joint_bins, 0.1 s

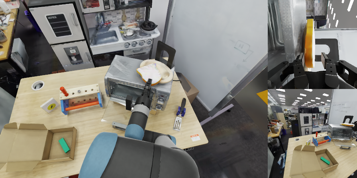R joints -214 -69 134 -240 -93 -90, 542 -220 291, 79 -60 -10, 8 -6 100, 39. Camera 162 11 914, 51 -20 -84, -35 -94 0

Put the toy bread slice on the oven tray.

128 129 127 128 128 128 99
